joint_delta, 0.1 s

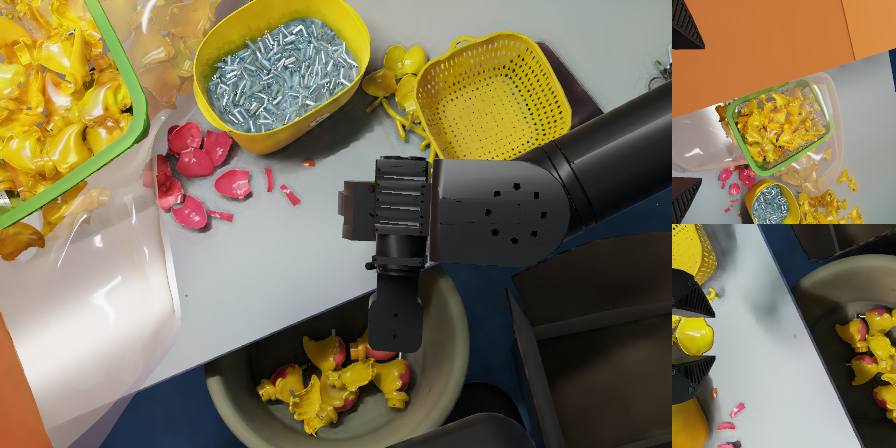R joints -99 -47 114 -138 22 29 83, 368 -118 123, 29 -14 -95, 38 92 -2, 37. L joints -25 138 12 -95 141 79 -3, 371 345 524, 52 -15 -84, -26 -97 2, 108. Camera 150 16 1026, 23 -8 -97, -34 -94 0

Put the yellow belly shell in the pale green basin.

R547530531491465384430463
